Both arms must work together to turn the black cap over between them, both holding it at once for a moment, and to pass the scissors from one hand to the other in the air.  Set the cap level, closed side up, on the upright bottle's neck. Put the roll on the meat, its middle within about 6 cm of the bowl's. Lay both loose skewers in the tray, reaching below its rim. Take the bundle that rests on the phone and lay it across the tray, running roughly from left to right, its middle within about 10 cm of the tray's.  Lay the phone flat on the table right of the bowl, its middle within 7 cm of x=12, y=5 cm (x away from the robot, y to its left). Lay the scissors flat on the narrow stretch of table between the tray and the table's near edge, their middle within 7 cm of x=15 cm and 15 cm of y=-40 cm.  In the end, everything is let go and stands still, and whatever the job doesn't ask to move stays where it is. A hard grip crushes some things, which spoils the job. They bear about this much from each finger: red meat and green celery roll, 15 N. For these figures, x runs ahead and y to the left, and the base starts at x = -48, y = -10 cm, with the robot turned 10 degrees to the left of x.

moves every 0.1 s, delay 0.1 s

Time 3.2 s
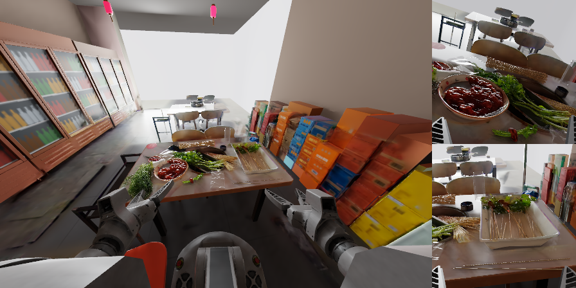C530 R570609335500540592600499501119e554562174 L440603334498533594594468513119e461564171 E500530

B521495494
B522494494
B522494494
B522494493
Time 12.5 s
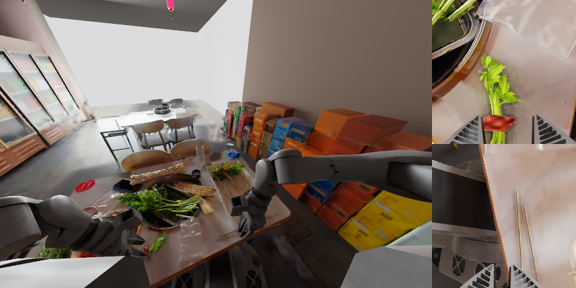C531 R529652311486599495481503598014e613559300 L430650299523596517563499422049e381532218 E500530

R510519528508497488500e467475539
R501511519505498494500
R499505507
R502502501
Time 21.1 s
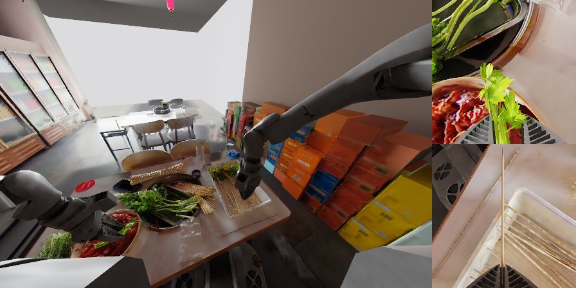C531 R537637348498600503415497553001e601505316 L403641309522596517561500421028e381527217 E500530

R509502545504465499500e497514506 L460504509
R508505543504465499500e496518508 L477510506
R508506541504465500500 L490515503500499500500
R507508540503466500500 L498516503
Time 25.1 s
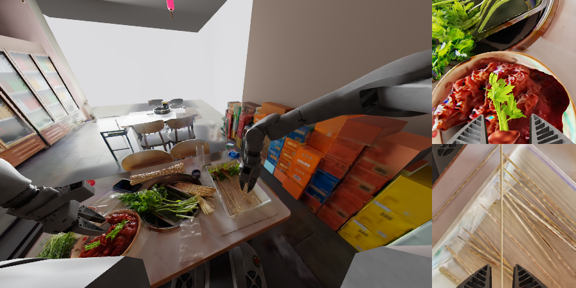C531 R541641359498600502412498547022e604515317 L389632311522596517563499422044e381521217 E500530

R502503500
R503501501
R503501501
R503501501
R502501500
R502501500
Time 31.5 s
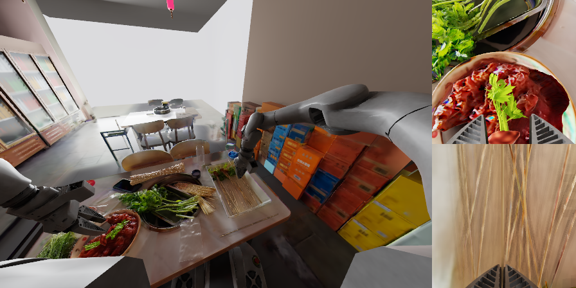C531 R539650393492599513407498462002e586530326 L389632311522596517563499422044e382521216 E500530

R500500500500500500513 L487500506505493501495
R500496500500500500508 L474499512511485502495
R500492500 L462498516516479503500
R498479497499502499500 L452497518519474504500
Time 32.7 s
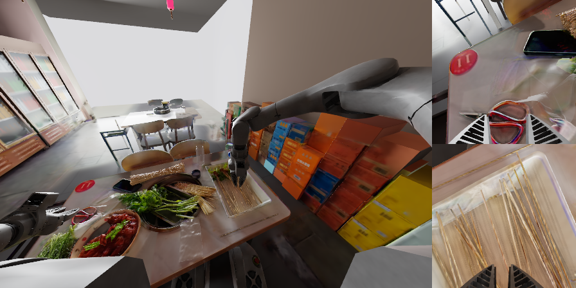C531 R531636361505600496401506511013e590518325 L338631325458565564590538521037e401563196 E500530

R481504451497533500500 L488504517509470491500
R481506456500535503500 L493505518507469488500
R481508459502535504500 L496507519507468486500
R481508460502536504500 L499509521508468486500e533544587
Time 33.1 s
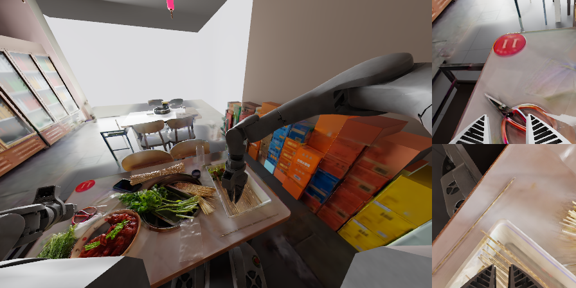C531 R523639340500599490416505554013e592517323 L331635327439565546574525563037e412589217 E500530

R482510459502536504500 L498510521508468486500
R487515460501533503500 L498512520507467486500
R491519461501530501500 L499512521507468486500
R495528471501521498500 L499516521507475489500
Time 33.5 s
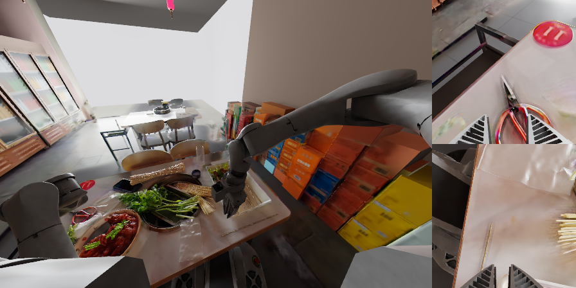C531 R513642325489599496452498588013e595526323 L328640330434572521539509591037e424601250 E500530

R502537476501513494500 L500520523506482491500
R500538486501506493500 L495525513503489495500e510494527
R503539491500501492500e469524507 L495527510502495498500e506498512
R502528496500500494500e475507507 L497522506
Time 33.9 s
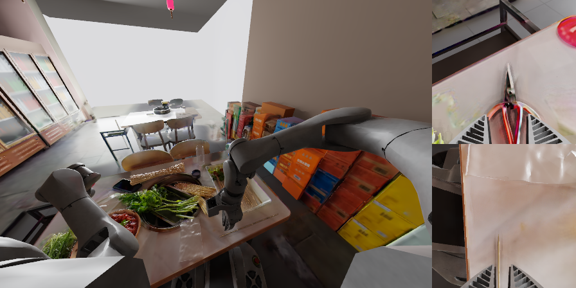C531 R513655318495600501467498594013e588544324 L327649335438577511518501598037e430600269 E500530

R499517500501500496500 L497515502
R499508501 L497507500
R502504499 L498501499e503499505
R503501499e499496502 Le504499505
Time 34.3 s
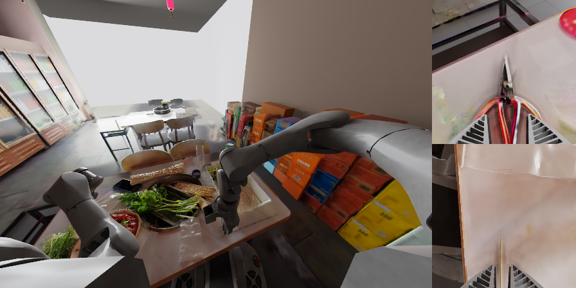C531 R512660318499600502466498594013e581546325 L326654336438578511517500598037e431600269 E500530

R503501500 L501499503
R500500503 L500499503
R501500503 L500499502
hold
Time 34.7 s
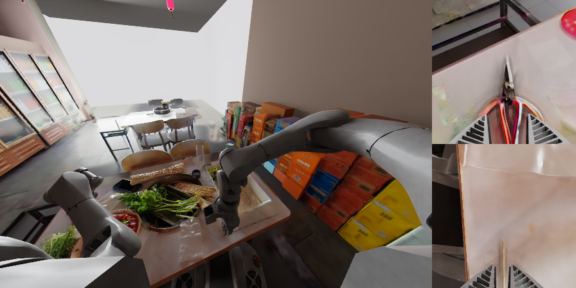C531 R513661317500600501467499594013e581545325 L326654336438578511517500598037e432600270 E500530

hold
hold
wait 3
R500502500 L502501500501500502500
R500503500 L504501501501500504500
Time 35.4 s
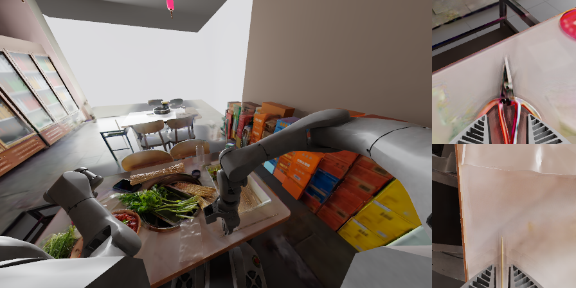C531 R513661318500600502467499594013e581545325 L326654337438577511517500598037e432600270 E500530

R500505500 L504505500501500506500
R500507500e496487504 L503509499501499506500e518506492
R500509500501499500500e494484505 L499514498500499504500e515504497
R496506506 L498516502501500502500
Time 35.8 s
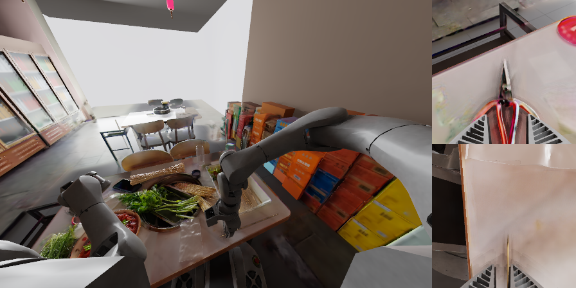C531 R514664317501600501467499594013e580544326 L326656337432572512517500599037e436602267 E500530

R498506503 L495515501
R500506501 L494515499
R499506500e495489503 L494511499
R499505499e494486504 L494508499
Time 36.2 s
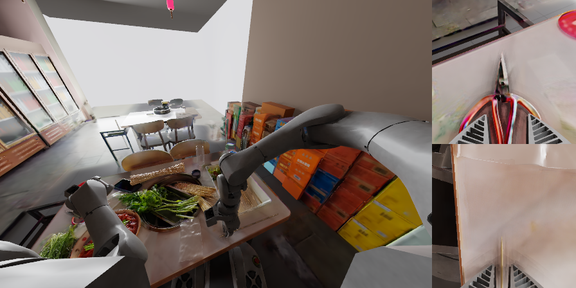C531 R514666318501600502466498594013e579542326 L325661338431571512517499599037e437603266 E500530

R497500503 L496506498e501499504
R500500500 L500500500 B500500500
R500500500 L500500500
L498500499
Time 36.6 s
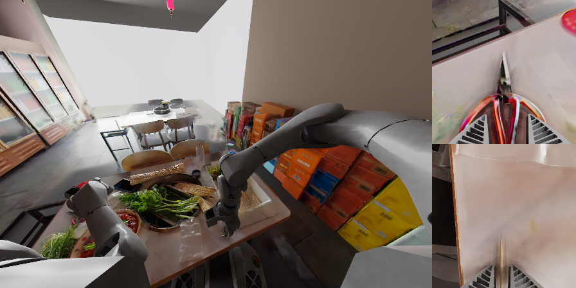C531 R514666318500600502466498594013e579541327 L324663338431571512517500599037e437602267 E500530

L498501497
L500501498
L500502498
L500502498
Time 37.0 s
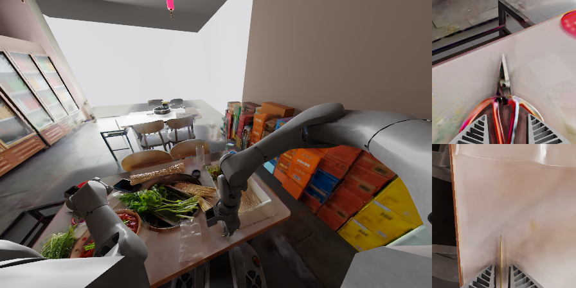C531 R514666318500600502466498594013e579541326 L324662338431571512517500599037e437602267 E500530

L500501498
R500501499 L500504497
R500502499 L500505495499500500500
L500504496
Re496494502 L500502498
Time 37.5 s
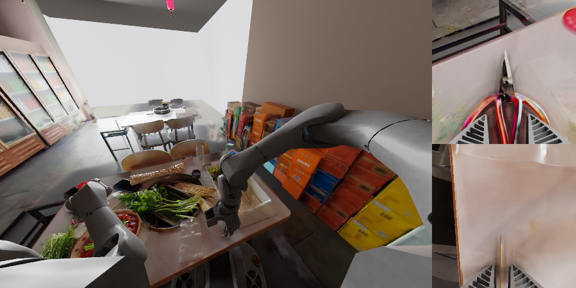C531 R514666318500600502466498594013e579541327 L324664337431571512517500599037e437602267 E500530

Re496494502
hold
hold
hold
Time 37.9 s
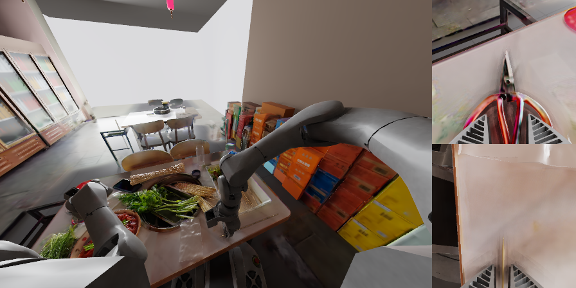C531 R514666318500600502466498594013e578540327 L324664337431571512517500599037e437603266 E500530

R500500501500501500492 L500500500499499500463
R500500501500501500492 L500500500499499500463
L500500501500500500479
L500500501500500500480
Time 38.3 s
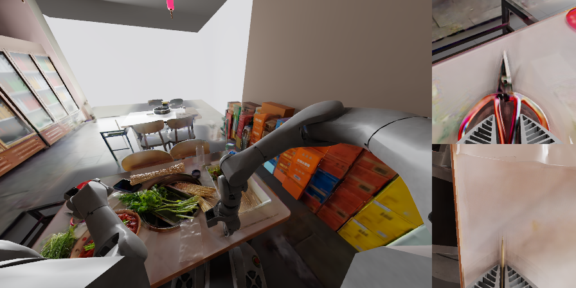C531 R514667318500600502466498594001e578540327 L324664336431571511516501599021e437602267 E500530

L500500501500500500480
hold
hold
hold
hold
hold
R500500500500500500496
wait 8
R500497500 L501495501
R499493500 L501490501
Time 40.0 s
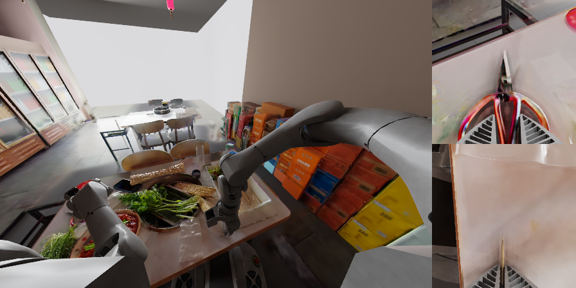C531 R514666318500600502467498594001e578539327 L324664336431571511516501599021e437602267 E500530

R498481500 L503477502
R498471500e495470505 L506467503
R500461502501499499499e497458505 L513454504501501500490
R499453506502497500499 L519446503501502501490
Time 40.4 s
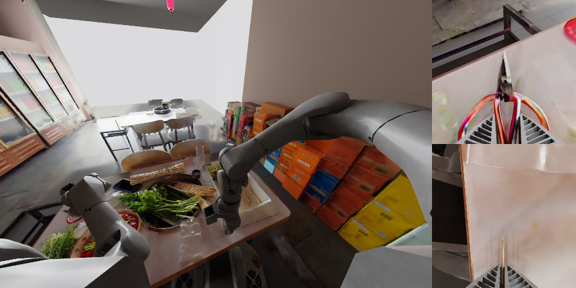C531 R514658317501600501467499595001e578533328 L325654336430571510516502599021e439602269 E500530

R505456512501490500499 L530449508501508504490
R513462516501484500499 L539457513501514506490e521507486
R519471524501476501499 L550474516499522509490e515513457
R523477528500469501499 L556485519499528512490
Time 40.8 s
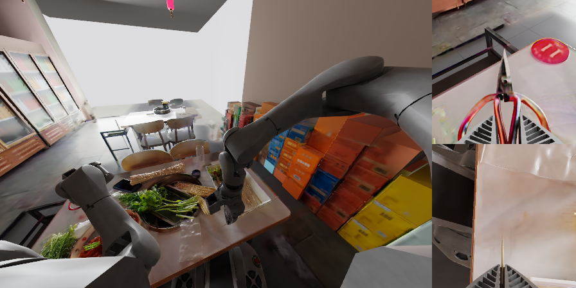C531 R517643321500600502451498587001e582516326 L338634342428566522531502595021e444603265 E500530

R524481530500465500499 L555494515498529513490
R524483531501464500499 L550494511498528514490
R525488532503464500499 L552491516498529514490
R525493531504465500500 L555490518498531515490
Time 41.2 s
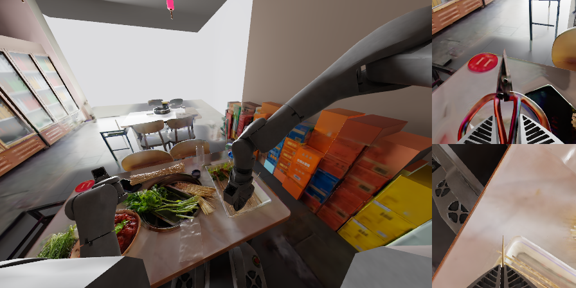C531 R527638334499600503416498554000e592501320 L361630353432554550565512575021e441606239 E500530

R526497530504465499500e520496488 L556490517498532514490
R527499530504465499500e519501489 L556490514497532513490
R529502528504466499500 L558492505496533509490
R528502528505465499500 L560494497494534504490
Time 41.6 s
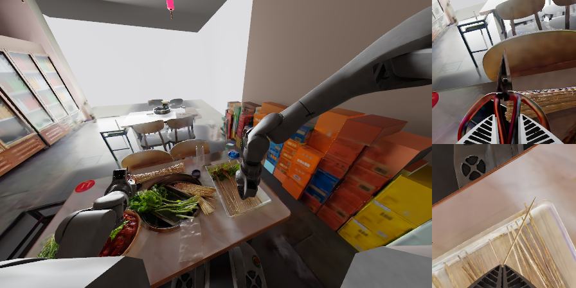C531 R536637347497600509400496506000e599499316 L384626361453546575588527539021e424597219 E500530

R525505524504470498500 L558497488491533500490
R523509519503475498500 L557499485490532498490
R516517512502485499500e505513502 L559501482489533497490
R510524503500492499500 L562501481489534497490
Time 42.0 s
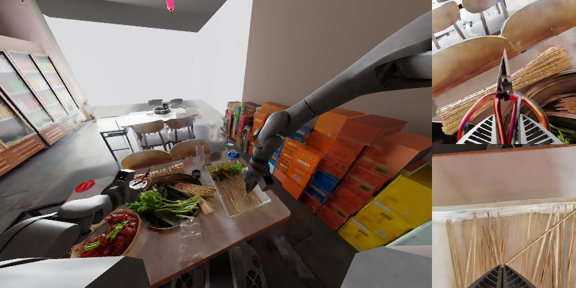C531 R544640358493599513406498467000e601499314 L407625359492556582596526492021e405580209 E500530

R505527499499497500500 L563501481490535497490
R503526498 L562501480490535497490
R502520499 L560501480489535497490
R503514499 L559499482489535497490
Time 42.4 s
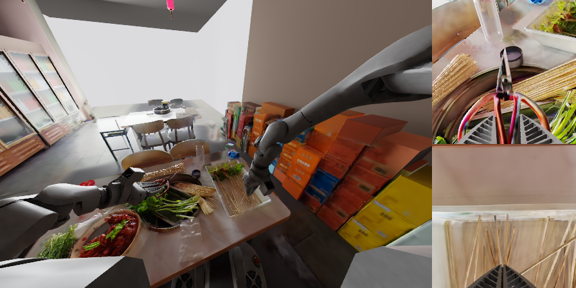C531 R545649359492599513407497463000e601505316 L432626352534567567582515444021e391563215 E500530

R503507500 L551497487491530497490
R503503500 L544495490494526498490
R503501500 L531494495496519499490
R503501500 L520493499498513499490
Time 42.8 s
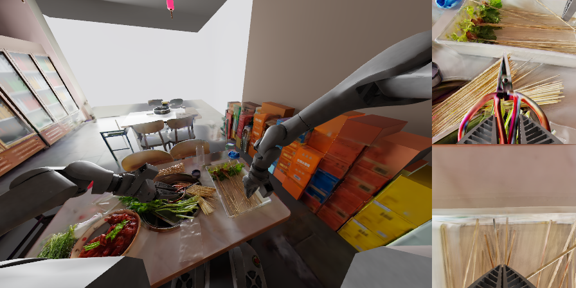C531 R545651358492599512407497463000e601507317 L453627347559571539553502416020e382553232 E500530

R502501500 L509494502500506499490
L503496502
L502498500
L502499500
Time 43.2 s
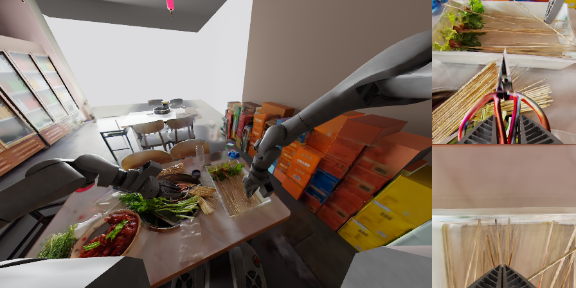C531 R546651358493599512407498463000e601507317 L457626347562571533547500412020e381549238 E500530

L501499500
L501499500
hold
R501496500500500499514
R502492499500500499505
R502483498500501500522
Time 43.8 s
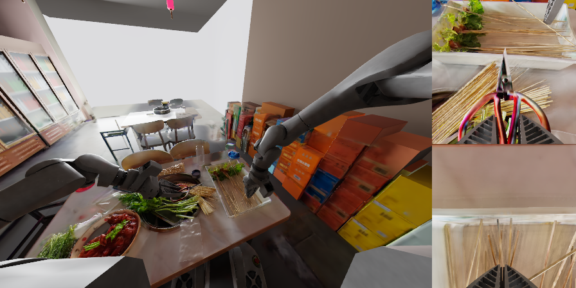C531 R546651359493599513407499462003e601506317 L457625347562571533546500411020e381550238 E500530

R503476497500501501518
R503476500499508501513
R501479502498516500500
R499487507497525500500
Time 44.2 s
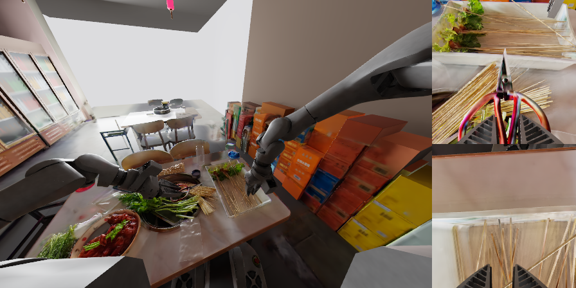C531 R548644357494599511405498470022e603503315 L457625347562571533546500411020e381550238 E500530

R496493513496531501500
R496499513495534501500e499516506
R497502512495535501500e500519506
R498504509495533501500
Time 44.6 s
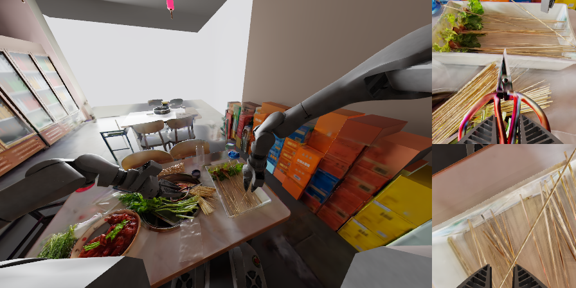C531 R546641361498600507401497514022e602505316 L457625347562571533546500411020e381550238 E500530

R498503509496530501500
R498501507497521500500
R498501505498514500500
R497500502499507500500
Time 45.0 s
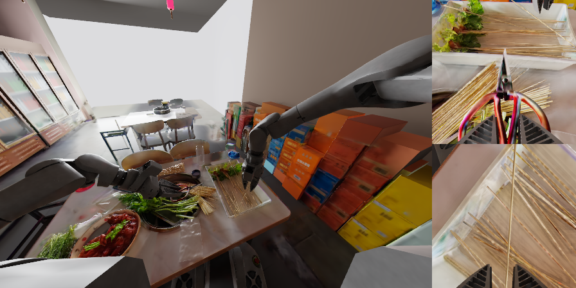C531 R546642363499600502412498548022e601509318 L457625347562571533546500411020e381550238 E500530

hold
R498498500e503503499
R498498500e503503499
R499500500
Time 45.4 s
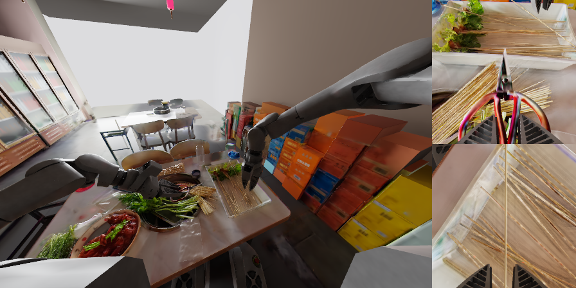C531 R546642364500600502415499552022e600511318 L457625347562571533546500411020e381550238 E500530

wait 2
R499501500
R499503500
R499509501
R498513502
